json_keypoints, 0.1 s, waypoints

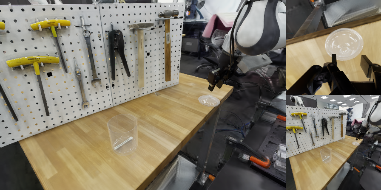R 373 -103 87, 25 -6 -97, 22 97 -1, 46. Camera 116 529 395, 66 -57 -49, -66 -75 -3
{"arm": {"points": [343.1, -95.5, 203.4, 365.6, -135.2, 87.5, 380.3, -70.7, 87.2]}}

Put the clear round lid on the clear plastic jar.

{"arm": {"points": [348.7, -97.9, 199.1, 372.5, -137.1, 83.5, 388.0, -73.5, 83.6]}}
